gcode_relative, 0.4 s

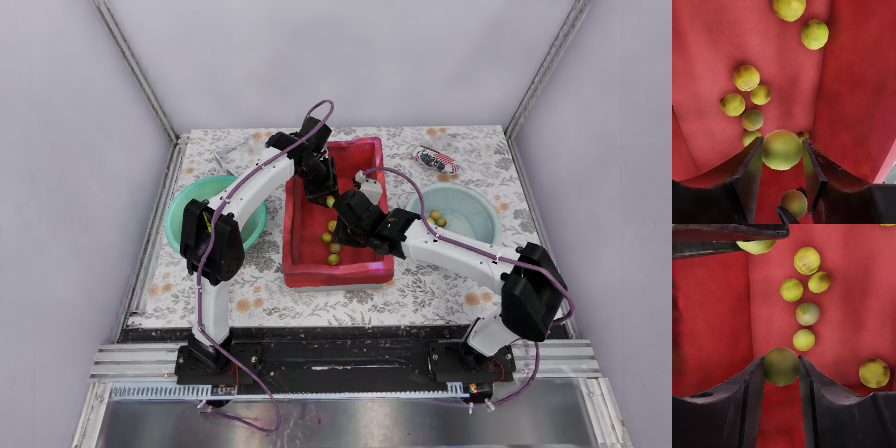R 270 5 163, 62 30 -73, 1 -93 -37, 29. L 370 28 164, 25 -36 -90, 3 -93 37, 31. Camera -167 17 956, 50 0 -86, -1 -100 -1

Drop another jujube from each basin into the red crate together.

T1 G91 G1 X0.6 Y0.6 Z-1.7 A-0.1 B0.0 C-0.2 S16.8
T2 G91 G1 X0.7 Y-0.5 Z-1.4 A0.0 B0.0 C0.0 S18.3
